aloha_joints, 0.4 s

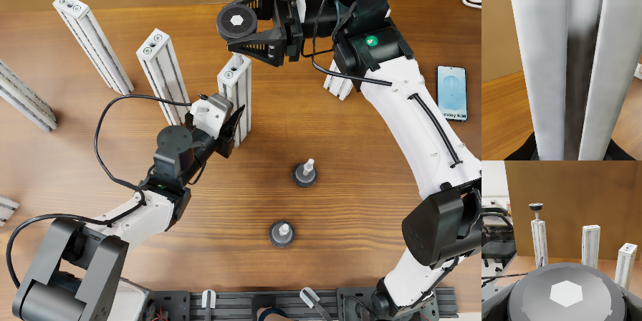R joints 17 108 100 3 -79 -1, 389 44 418, -11 99 -1, 99 11 -3, 57. L joints -22 89 29 48 13 2, 381 50 179, 80 -57 -19, -58 -81 0, 30. Camera 28 32 911, 31 1 -95, -2 -100 -2
[-0.392, 1.557, 0.511, 0.840, 0.223, 0.042, 0.32, 0.301, 1.877, 1.754, 0.059, -1.377, -0.024, 0.60]

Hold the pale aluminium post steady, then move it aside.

[-0.391, 1.557, 0.511, 0.840, 0.227, 0.043, 0.14, 0.315, 1.896, 1.698, 0.162, -1.392, -0.017, 0.47]
